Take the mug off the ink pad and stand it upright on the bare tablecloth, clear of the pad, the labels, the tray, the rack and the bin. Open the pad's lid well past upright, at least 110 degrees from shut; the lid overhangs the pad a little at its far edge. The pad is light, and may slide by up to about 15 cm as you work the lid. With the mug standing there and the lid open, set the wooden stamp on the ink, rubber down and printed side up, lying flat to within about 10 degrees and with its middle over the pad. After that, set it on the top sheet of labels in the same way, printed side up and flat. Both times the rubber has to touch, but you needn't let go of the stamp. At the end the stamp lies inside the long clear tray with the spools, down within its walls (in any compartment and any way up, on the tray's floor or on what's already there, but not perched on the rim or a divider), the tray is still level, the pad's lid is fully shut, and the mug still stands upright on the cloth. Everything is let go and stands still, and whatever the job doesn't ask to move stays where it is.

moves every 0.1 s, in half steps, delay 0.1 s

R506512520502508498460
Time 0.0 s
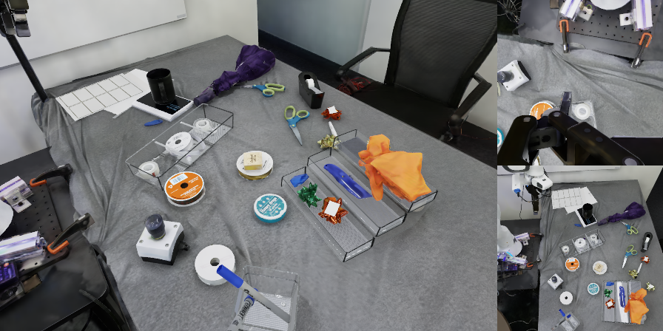C543 R385559407494596472431517571088e311486338

R511524538502516498460
R517540562504526496460
R521550576504532496469
R525554584504536496479
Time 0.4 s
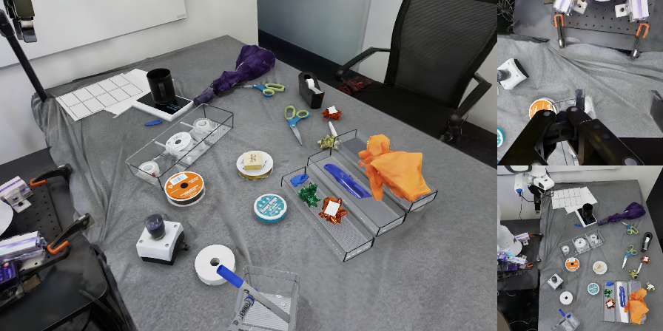C543 R387562412495596474436517575060e313484340

R529554586504538496488
R529550588504538496500
R529546590504538496500
R531542592504540496500
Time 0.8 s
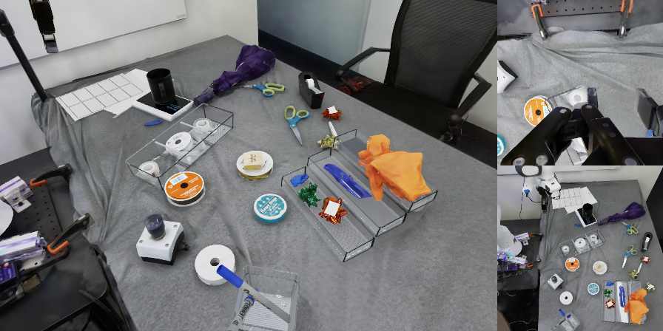C543 R390571423494597477451517585044e319480349

R530542594506540496500
R530542594506540498500
R530544594506540498500
R530544594506540498500
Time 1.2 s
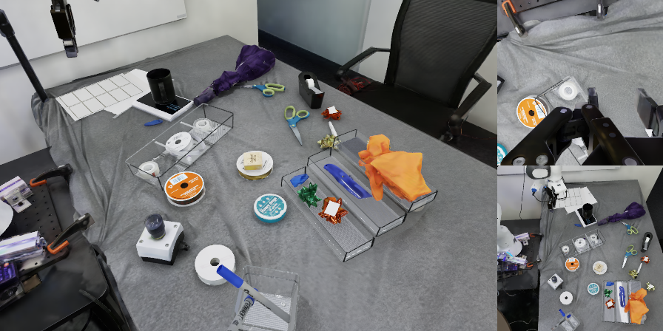C543 R394578435494598481467516593043e327478357

R528546596506542496500
R528546596506542496500
R528546596506542498500
R530546596506540498500
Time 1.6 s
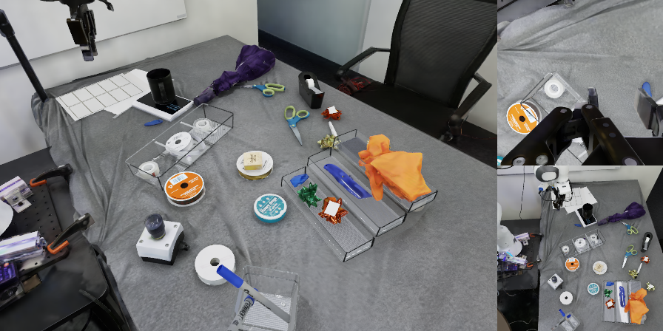C543 R397586447494599486486513598043e336477366

R532546595506540496500
R534548595504540496500
R535548593504540494500
R536548595504538494500
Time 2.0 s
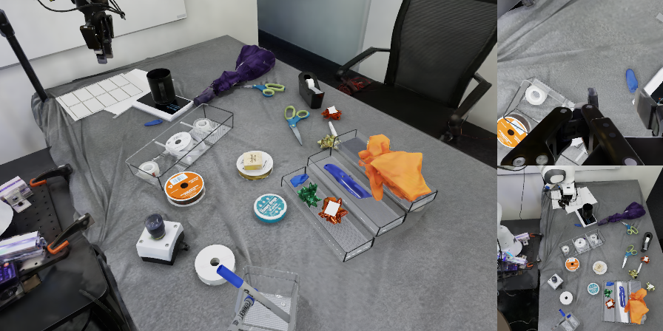C543 R400593459494599490506510599043e346477374

R536548595504538494500
R536548595504538496500
R534550595504538496500
R534550597504538496500
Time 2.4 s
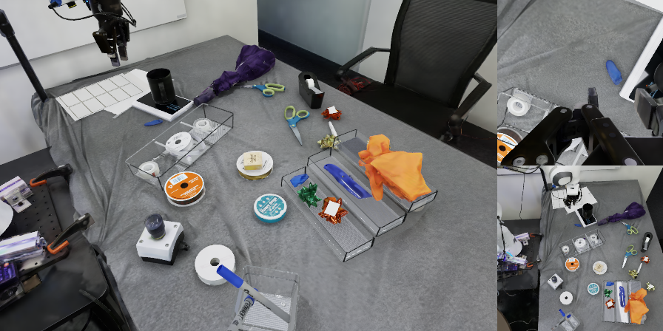C543 R404601471495600494524507597043e356480381

R532552599504538494500
R525536574504528496500
R525534568502524496500
R527530562502524496500
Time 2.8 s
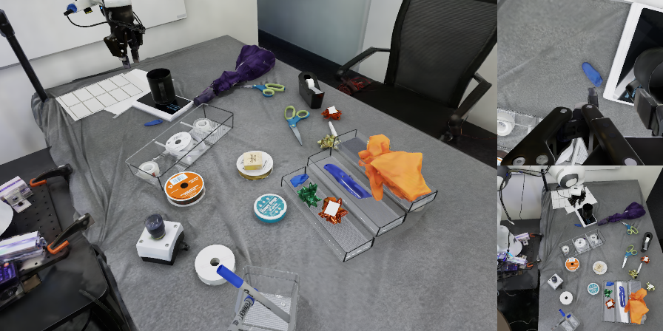C543 R407608482497600497540504592043e365485389

R527526560502524496500
R521520548502518496500
R521518542502514496500
R521516538502514496500
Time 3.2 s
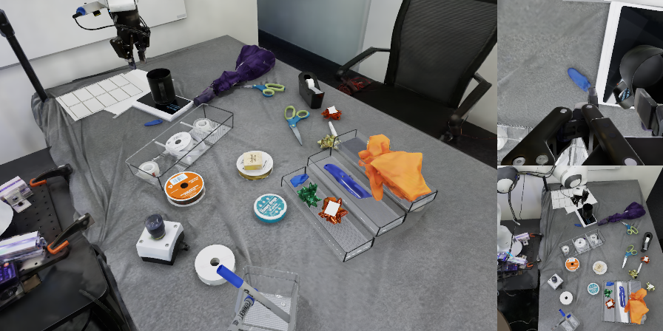C543 R409612489498600498548503588043e370488393

R519514536502512496500
R517512534500512496500
R518512530500510496500
R518510530500510496500
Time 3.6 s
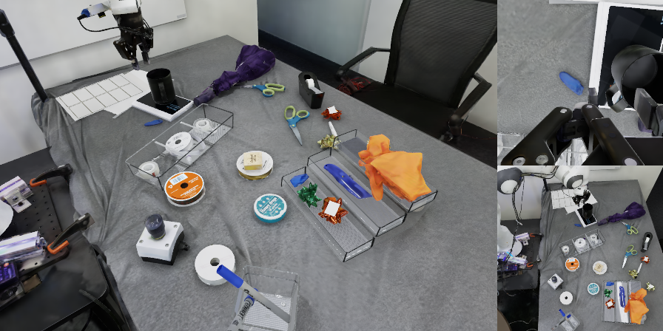C543 R410614492498600499553502585043e372490396

R516506524500508496500
R516506524502508496500
R516506524502508496500
R514506520500506496500
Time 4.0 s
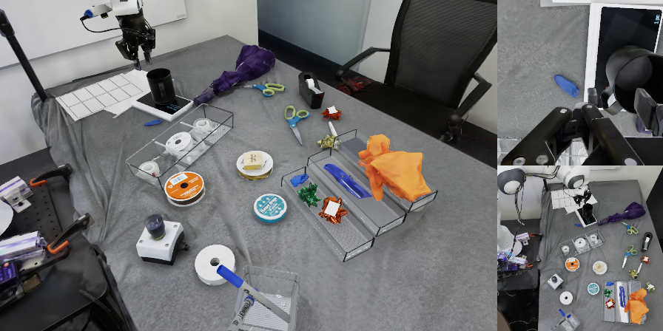C543 R411615495499600499555501583043e373492398

R514504516
R512502514
R512500510
R512498510
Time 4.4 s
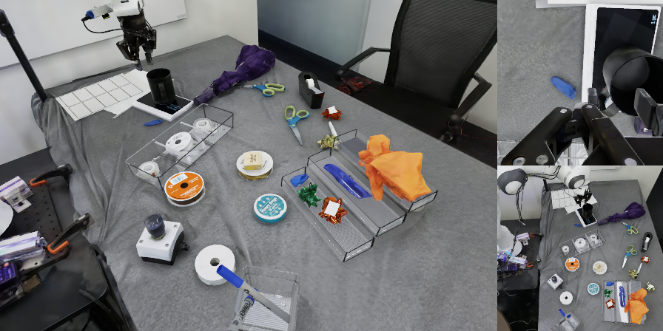C543 R411616496499600500556501583043e373493398

R512498508
R508498508
R504500504
hold
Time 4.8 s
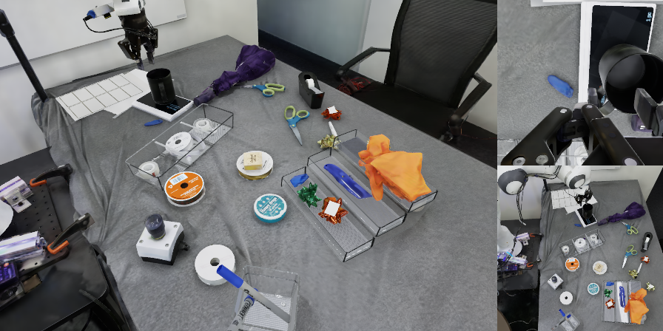C543 R412616497500600500557500582043e373493399

hold
hold
hold
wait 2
R496520494
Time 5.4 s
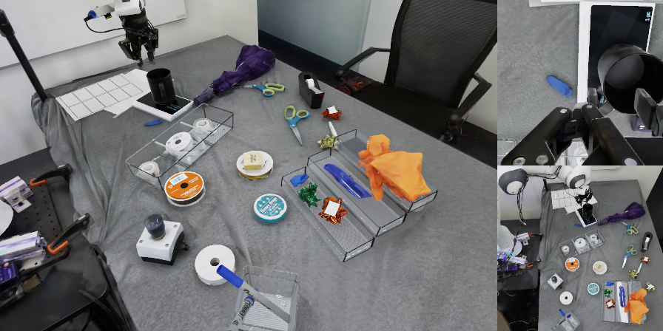C543 R413616497501600500557500582043e374494400

R494540490
R494540490
R494548492
R496548496
